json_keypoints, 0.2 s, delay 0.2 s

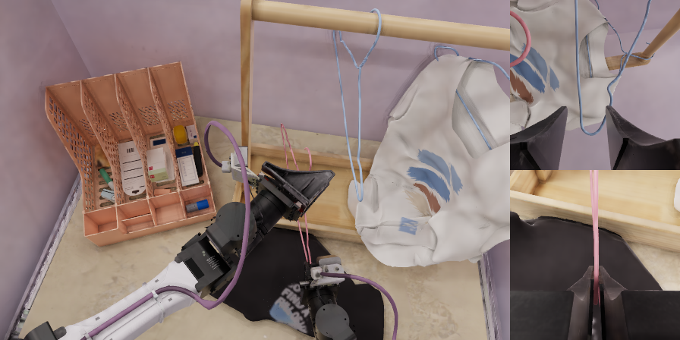R 341 -98 108, 92 27 -27, 28 -96 0, 4. L 432 -75 365, 84 -54 8, -10 -2 99, 40. Camera 144 3 912, 46 7 -88, 16 -99 1
{"right": {"points": [230.0, -130.5, 140.7, 337.5, -86.9, 107.9, 344.1, -109.7, 107.8]}, "left": {"points": [331.6, -9.9, 356.3, 429.3, -75.2, 395.1, 435.3, -74.1, 335.6]}}

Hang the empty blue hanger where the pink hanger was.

{"right": {"points": [230.5, -133.8, 133.9, 337.5, -89.2, 101.2, 343.6, -108.3, 101.2]}, "left": {"points": [355.6, -16.3, 351.9, 449.0, -90.6, 384.6, 451.7, -89.2, 324.4]}}
